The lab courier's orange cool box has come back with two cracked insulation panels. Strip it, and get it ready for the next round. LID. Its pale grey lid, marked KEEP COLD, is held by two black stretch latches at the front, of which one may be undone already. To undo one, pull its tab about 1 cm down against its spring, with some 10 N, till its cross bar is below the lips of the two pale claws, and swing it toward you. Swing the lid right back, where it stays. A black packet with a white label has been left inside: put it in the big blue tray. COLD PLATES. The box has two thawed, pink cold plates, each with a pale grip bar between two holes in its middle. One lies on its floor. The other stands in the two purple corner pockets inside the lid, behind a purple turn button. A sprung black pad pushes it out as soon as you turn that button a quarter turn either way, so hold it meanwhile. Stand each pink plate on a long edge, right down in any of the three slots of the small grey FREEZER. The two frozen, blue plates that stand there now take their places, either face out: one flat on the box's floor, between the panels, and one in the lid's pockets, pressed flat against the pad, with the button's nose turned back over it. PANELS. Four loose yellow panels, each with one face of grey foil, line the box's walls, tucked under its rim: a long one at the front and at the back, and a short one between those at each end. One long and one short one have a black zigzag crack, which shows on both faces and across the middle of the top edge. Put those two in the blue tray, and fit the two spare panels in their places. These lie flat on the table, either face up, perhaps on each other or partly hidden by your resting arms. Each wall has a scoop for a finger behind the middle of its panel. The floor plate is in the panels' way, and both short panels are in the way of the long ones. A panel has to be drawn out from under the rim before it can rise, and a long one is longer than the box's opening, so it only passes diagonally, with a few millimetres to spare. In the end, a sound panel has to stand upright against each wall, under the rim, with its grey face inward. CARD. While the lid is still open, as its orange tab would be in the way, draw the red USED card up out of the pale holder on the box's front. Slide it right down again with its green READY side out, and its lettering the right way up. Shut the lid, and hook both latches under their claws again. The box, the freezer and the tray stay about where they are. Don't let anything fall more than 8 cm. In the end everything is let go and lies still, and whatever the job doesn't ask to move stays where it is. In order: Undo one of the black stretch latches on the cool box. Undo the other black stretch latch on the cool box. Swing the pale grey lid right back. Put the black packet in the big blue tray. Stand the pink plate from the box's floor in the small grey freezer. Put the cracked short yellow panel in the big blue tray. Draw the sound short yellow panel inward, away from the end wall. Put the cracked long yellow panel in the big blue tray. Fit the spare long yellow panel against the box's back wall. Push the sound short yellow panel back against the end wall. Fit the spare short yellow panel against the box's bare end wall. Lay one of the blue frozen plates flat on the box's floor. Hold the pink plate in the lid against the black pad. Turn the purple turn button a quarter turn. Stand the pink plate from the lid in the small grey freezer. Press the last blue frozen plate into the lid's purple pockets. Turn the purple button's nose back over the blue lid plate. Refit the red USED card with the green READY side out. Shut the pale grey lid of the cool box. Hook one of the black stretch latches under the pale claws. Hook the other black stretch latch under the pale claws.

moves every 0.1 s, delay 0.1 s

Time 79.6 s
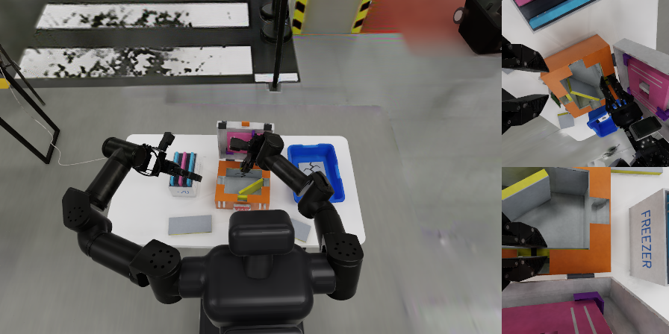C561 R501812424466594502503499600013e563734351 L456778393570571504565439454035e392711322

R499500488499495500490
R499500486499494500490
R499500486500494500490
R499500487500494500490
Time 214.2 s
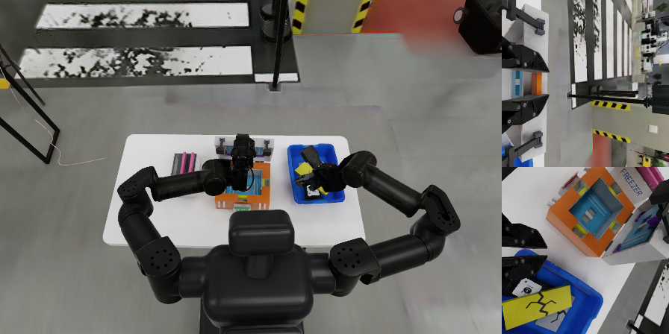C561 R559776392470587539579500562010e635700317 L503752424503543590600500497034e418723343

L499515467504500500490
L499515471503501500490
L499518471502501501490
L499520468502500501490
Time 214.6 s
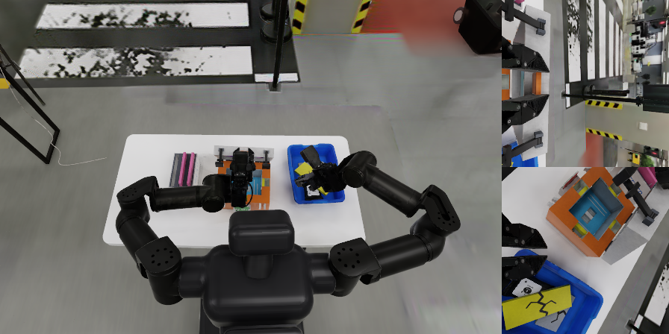C561 R559776392470587539579500562010e635700317 L502755414503537593600499497034e415728339

L499520472501500500490e497523483
L499522473501501500490e497525480
L499525471
L499523474499500501490
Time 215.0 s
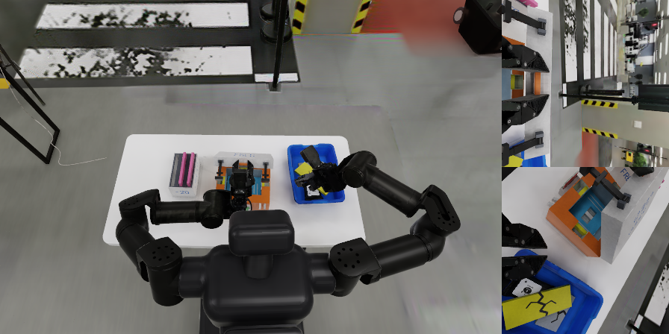C561 R559776392470587539579500562010e635700317 L501763401503533594600499497034e414737331

L499525476
L499527475e499524476
L500525477e499524474
L500527479
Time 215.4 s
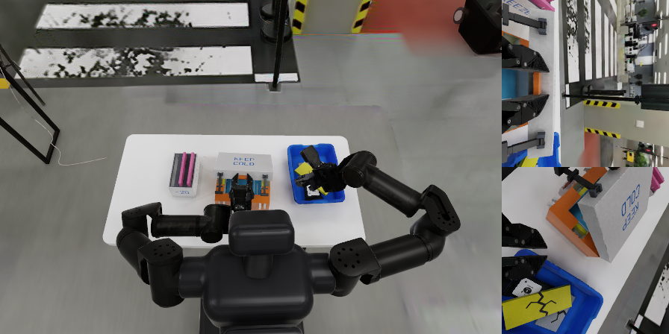C561 R559776392470587539579500562010e635700317 L501773392503534594600500497034e414744325

L500527481498500500490
L500525482497500500490
L500525485497500500490e500516475
L500529485496500500490e501519470
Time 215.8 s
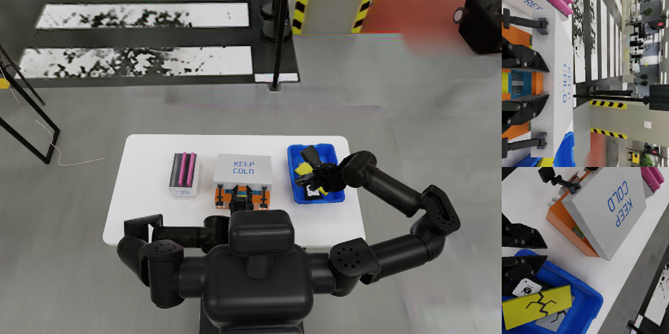C561 R559776392470587539579500562010e635700317 L501783385503536593600501497034e414750317

L499528486495500499490
L500524490496500500490
L500522492496500500490
L500522493496500500490e502509483
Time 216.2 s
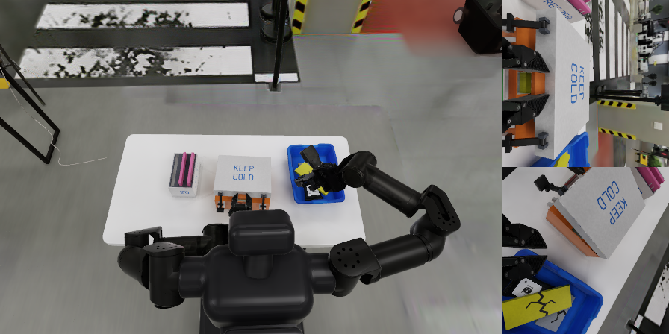C561 R559776392470587539579500562010e635700317 L501794381503542591600500496034e414755310

L500512496e502509483
L499510497497499500490
L500511497
L500511497497500500490
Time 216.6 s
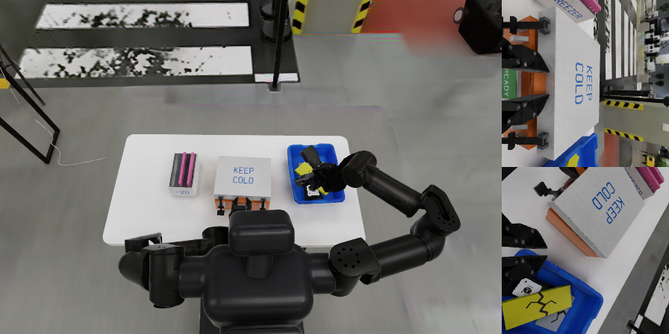C561 R559776392470587539579500562010e635700317 L501799379503545589600500497034e415757306

L500509498
L500505499e502505488
L500505499499500500490e502506486
L499506499498499500490
